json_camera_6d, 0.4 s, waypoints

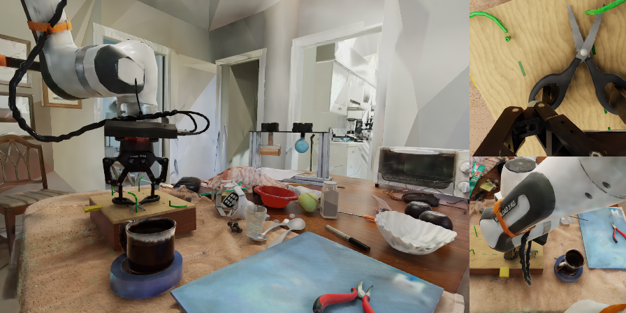R -231 98 572, -3 100 7, -92 0 -38, 61. Camera 233, 3 -100 -9
{"arm": {"position": [-0.231, 0.098, 0.572], "rotation": [0.383, 0.079, -0.920, -0.923, 0.004, -0.384], "gripper": 0.061}}

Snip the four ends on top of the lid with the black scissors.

{"arm": {"position": [-0.232, 0.095, 0.572], "rotation": [0.381, 0.079, -0.921, -0.924, 0.007, -0.382], "gripper": 0.061}}
